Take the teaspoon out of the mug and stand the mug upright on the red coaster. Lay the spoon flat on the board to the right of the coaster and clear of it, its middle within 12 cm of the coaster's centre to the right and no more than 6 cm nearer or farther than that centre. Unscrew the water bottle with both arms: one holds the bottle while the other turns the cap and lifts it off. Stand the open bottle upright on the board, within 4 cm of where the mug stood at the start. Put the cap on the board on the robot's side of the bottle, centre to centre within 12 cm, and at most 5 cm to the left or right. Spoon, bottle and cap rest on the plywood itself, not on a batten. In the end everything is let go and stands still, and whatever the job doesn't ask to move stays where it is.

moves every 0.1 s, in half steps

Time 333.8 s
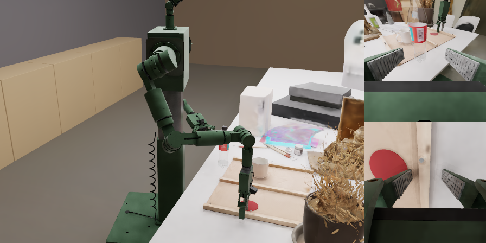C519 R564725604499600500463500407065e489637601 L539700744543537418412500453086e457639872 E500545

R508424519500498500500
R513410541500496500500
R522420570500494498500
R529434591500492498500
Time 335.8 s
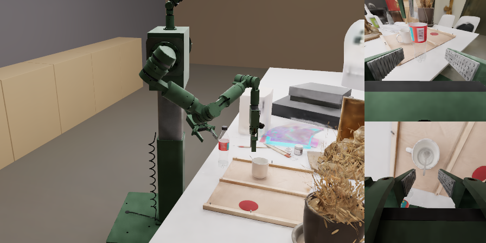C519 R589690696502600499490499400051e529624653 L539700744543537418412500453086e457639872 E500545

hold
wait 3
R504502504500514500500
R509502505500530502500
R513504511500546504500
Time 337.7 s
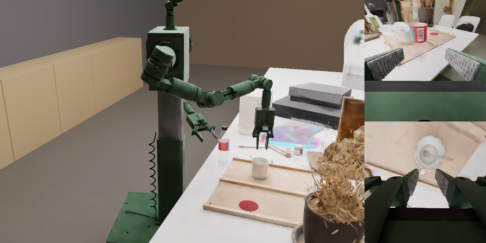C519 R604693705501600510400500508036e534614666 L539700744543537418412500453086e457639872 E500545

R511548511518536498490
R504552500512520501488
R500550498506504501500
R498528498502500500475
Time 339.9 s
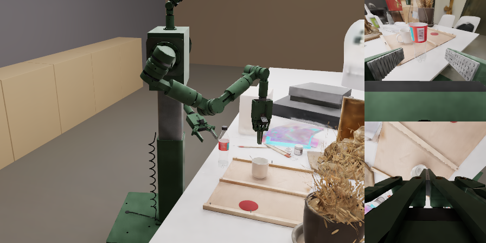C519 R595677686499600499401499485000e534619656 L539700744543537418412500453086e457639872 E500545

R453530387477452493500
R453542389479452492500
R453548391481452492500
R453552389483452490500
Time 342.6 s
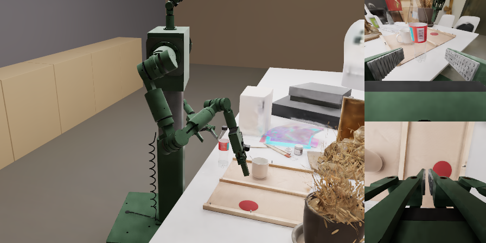C519 R573697647529595491474499403008e495637606 L539700744543537418412500453086e458639872 E500545

R543460622506494515514e611504606
R541466624506494517511
R541472622506494517519
R541476622506494517513
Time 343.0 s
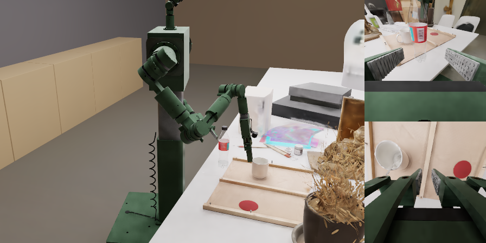C519 R582691672515599496478500403025e517634628 L539700744543537418412500453086e458639872 E500545

R539482622504496518522
R539488622504496518516
R532492599504496514518
R523494572501496510510
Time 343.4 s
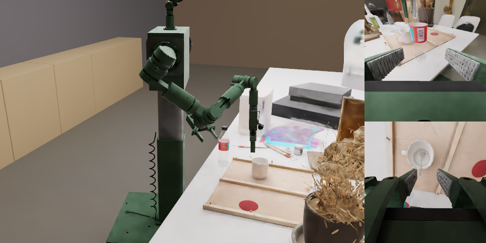C519 R589689695504600499480500402047e531624646 L539700744543537418412500453086e457639872 E500545

R510496537500498504507e513480543
R503498512e498498518
hold
hold
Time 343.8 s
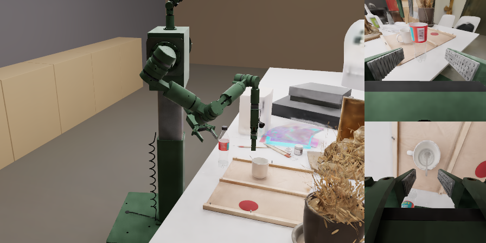C519 R590689698503600499481500402050e532622652 L539700744543537418412500453086e457639872 E500545

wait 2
R498516500501502510493
R496530500504504518493
R496542500505506524479
R494554499505508528485
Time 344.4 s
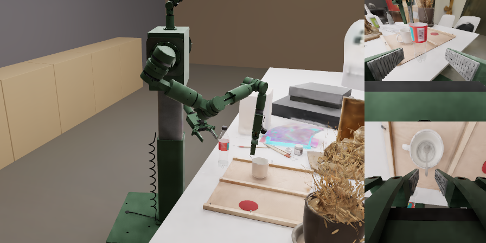C519 R589697698488599503478500403030e535617656 L539700744543537418412500453086e457639872 E500545

R496548500504506518486
R498540500501504508500
R500522500500502504476
R500504500500500502477
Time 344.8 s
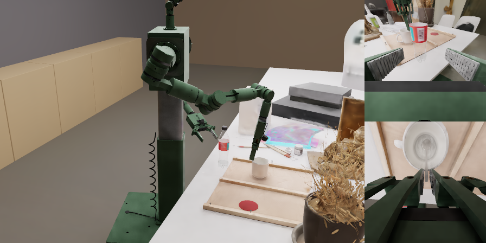C519 R589704698482598504475500403008e537613661 L539700744543537418412500453086e457639872 E500545

R500498500500500500488
hold
hold
hold
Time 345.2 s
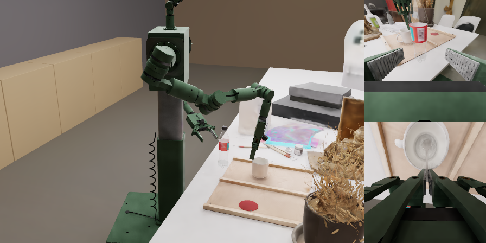C519 R589703698482598504476500403004e537613660 L539700744543537418412500453086e457639872 E500545

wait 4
R498470500
R494440501
R494408501
R490384499
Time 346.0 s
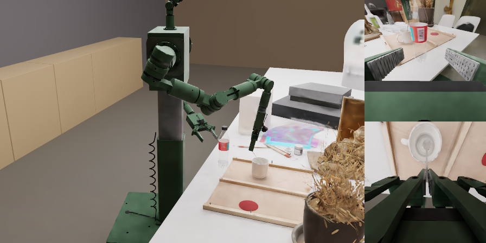C519 R587688698482598504475499403004e537614655 L539700744543537418412500453086e457639872 E500545

R485410453496500484496
R477444408495500472496
R469480387495502470496e434590411
R469498381492502469496e420584418
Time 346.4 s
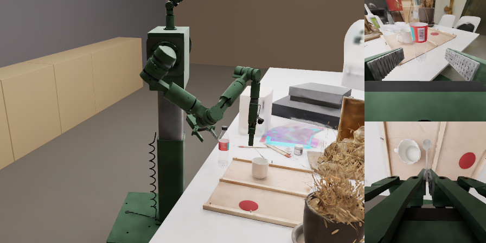C519 R582677679501600500475500403004e529626639 L539700744544537418412500453086e457639872 E500545

R469524383493502473496
R469544385493502477496
R469554387493502477496
R469558387493502477496
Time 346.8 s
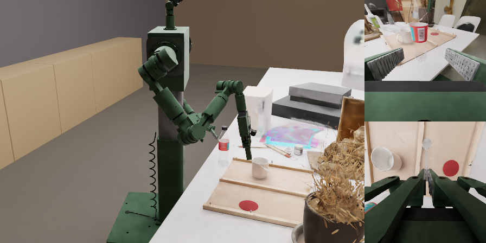C519 R577684658519598496473501404004e511638621 L539700744544537418412500453086e457639872 E500545

R465558385492502479496
R465558385492502479496
R465558385492502479496
R465558385492502479496e348480435
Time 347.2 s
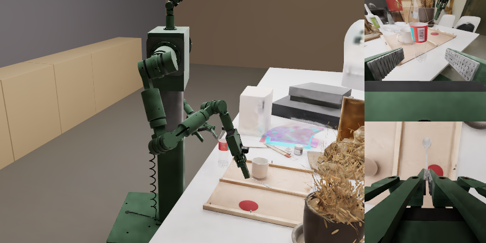C519 R571698631538592489472501404004e478638600 L539700744544537418412500453086e457639872 E500545

R464568391492502481496e357470450
R461578400494502485496
R468574427497502492496
R475568453
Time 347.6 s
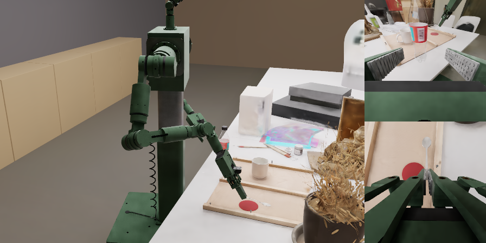C519 R564713614547587486470501405004e456632593 L539700744543537418412500453086e457639872 E500545

R487536477
R493510493
hold
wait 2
R500516500498498500496
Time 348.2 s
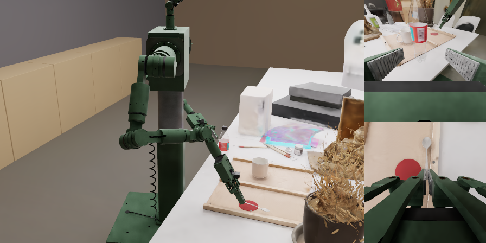C519 R563716611547587486470500405004e454632592 L539700744543537418412500453086e458639872 E500545

R498532500
R496530502
R498522500
R500512500502500500514
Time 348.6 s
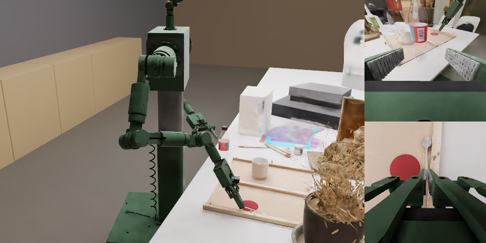C519 R563721611547587486471500404005e454632594 L539700744543537418412500453086e458639872 E500545

R500504502500500500513
R498500500500500500512
hold
hold
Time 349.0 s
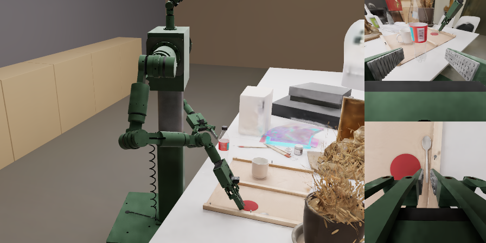C519 R563722612547587486471500404015e454632594 L539700744543537418412500453086e458639872 E500545

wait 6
R500472502
R502442502
R519432538501500508507
R533434575504502514507
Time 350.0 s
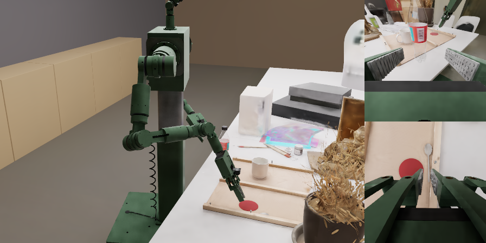C519 R564711616542590485469499405018e461634594 L539700744543537418411500453086e458639872 E500545

R550444601508502515512
R553456610508502519508
R558460614508502519512
R558462614508502519508
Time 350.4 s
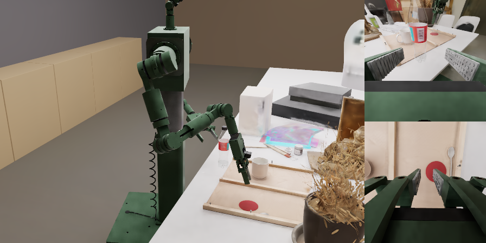C519 R573703636529595489468499405028e485641606 L539700744543537418412500453086e458639872 E500545

R556468616508502519511
R554472616508504519507e617488605
R552480617508504519508e605476608
R552486621508504517506
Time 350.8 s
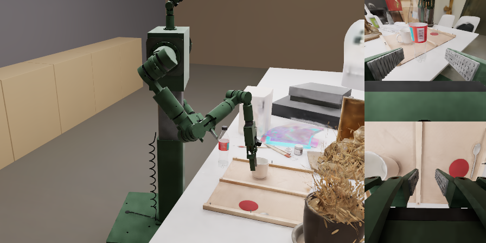C519 R585698663512599495464500407039e513637630 L539700744543537418412500453086e458639872 E500545

R552492617506504517507
R552494613506504517505
R541494588506502513500
R528496567505502509500
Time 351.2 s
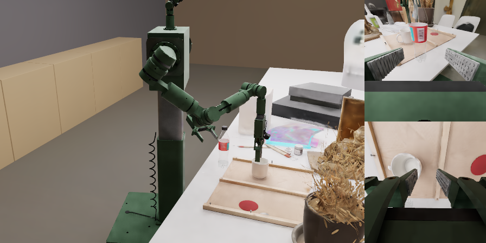C519 R594697684501600499462500407043e529626647 L539700744543537418412500453086e457639872 E500545

R514498535
R503498510
hold
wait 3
R502516500500500500496
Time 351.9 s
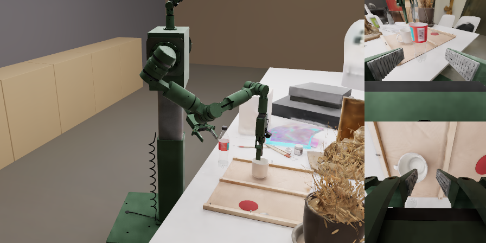C519 R596698687500600500462500408043e531624651 L539700744544537418412500453086e457639872 E500545

R502534498
R500552498498500500485
R500562498498500500487
R500554498500498502488
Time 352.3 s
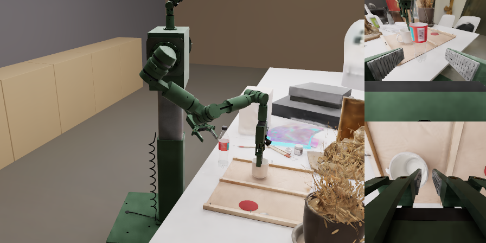C519 R596708687500600500462500407024e530625652 L539700744544537418412500453086e457639872 E500545

R498544498
R500522498500500500476
R498504498500500500477
R500500500500500500488
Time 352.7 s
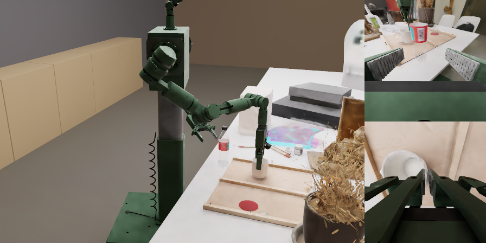C519 R596712687500600500463500407007e529625652 L539700744544537418412500453086e457639872 E500545

R500502498500500500494
R500502498500500500494
R498502498500500500494
R498500498
hold
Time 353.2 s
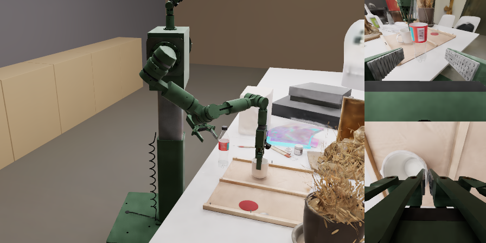C519 R596712687500600500463500407007e529626652 L539700744543537418412500453086e457639872 E500545

hold
hold
R500474498
R500448498
R490440469
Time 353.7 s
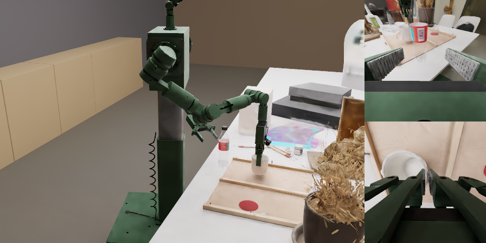C519 R595705685499600500463500407006e529626650 L539700744544537418412500453086e457639872 E500545

R479442436
R470470409
R464494393
R459502386
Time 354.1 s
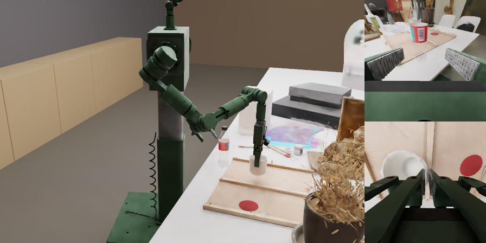C519 R589699666500600500463500407006e523632635 L539700744544537418412500453086e457639872 E500545

R459502388
R457502388
R457502386
R459502386498502500494e447516442
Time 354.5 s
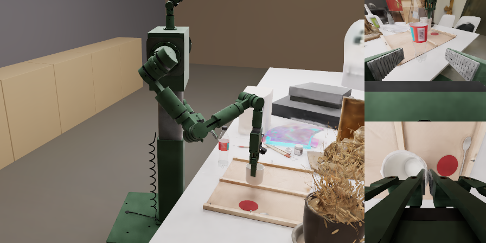C519 R580700642500600500463500407006e512636619 L539700744544537418412500453086e457639872 E500545

R459500386e448512446
R457502390
R457502388
R471522423
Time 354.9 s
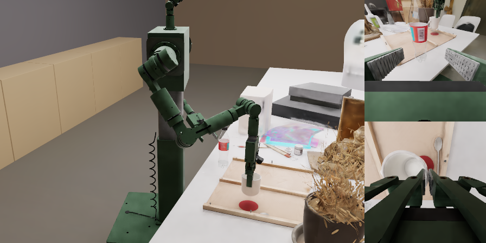C519 R571701620500600500462499407006e502637608 L539700744544537418412500453086e457639872 E500545

R483544456
R490528479
R495506493
hold
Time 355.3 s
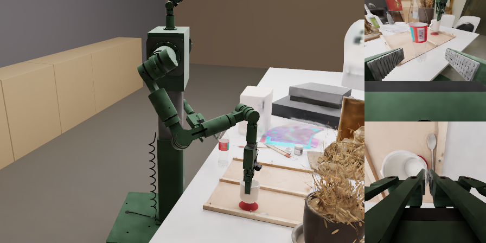C519 R569705616499600499462499408006e498638606 L539700744543537418412500453086e457639872 E500545

hold
R502518498
R502536496
R498530498
R498520500
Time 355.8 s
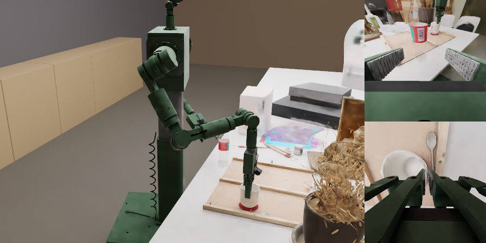C519 R570711615500600499462499408006e497638606 L539700744543537418412500453086e457639872 E500545

R500510502500500500518
R500502502500500500518
R500500500500502500517
R500500500500502500505
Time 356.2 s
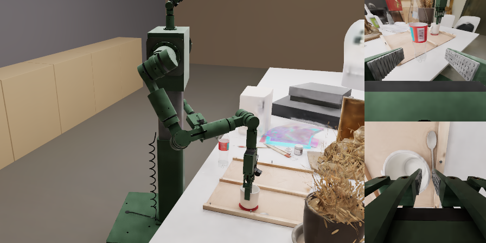C519 R570711615500600499461499408023e496638606 L539700744543537418412500453086e457639872 E500545

hold
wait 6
R500472500 L518502484
R500446500 L536502466
R507416505500508500500 L558498443
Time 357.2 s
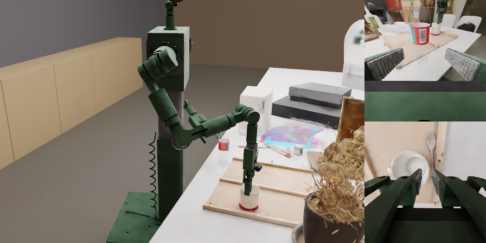C519 R569703616499600499460499408023e499637606 L544700739543538418412500453086e462643867 E500545

R507394511500516500500 L570498427
R518408536502540498509 L564496422
R525428556500564498509 L551496420
R526438563500572500514 L535496438
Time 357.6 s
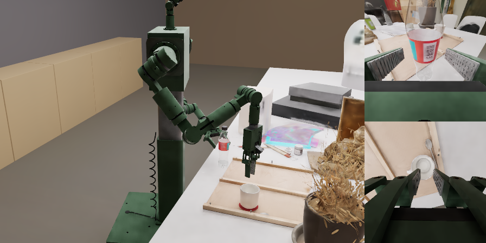C519 R572685623498600499429498430030e509636613 L555700723543538418412500453086e473650855 E500545

R526442563502572498509 L523494459
R526446563502570498512 L510498481500500500493
R525446561500568500509 L504498496500500500493
R520458548500552500510 L500500500500500500486
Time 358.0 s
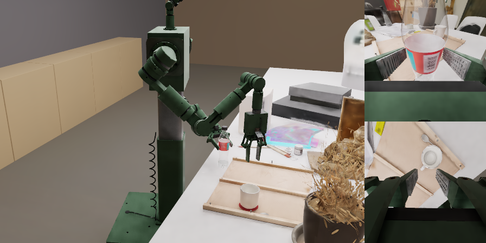C519 R577674635499600500403499475043e519634627 L558700719543538418412500453077e475651851 E500545

R514468537500538500506 L500500500500500500486
R506484519500520500500e514494533 L500500500500500500486
R503496508e502500516 L500500500500500500486
L500500500500500500486
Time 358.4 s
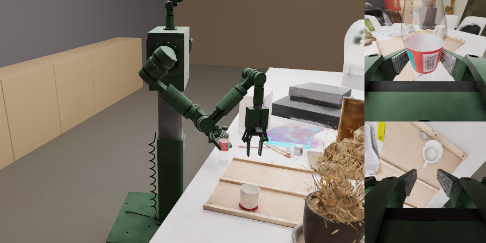C519 R579671639499600500401499487046e522633633 L558700720543538418412500453059e475651851 E500545

L500500500500500500486
L500500500500500500486
L500500500500500500493
R508484521500512500500 L500472500500500500493
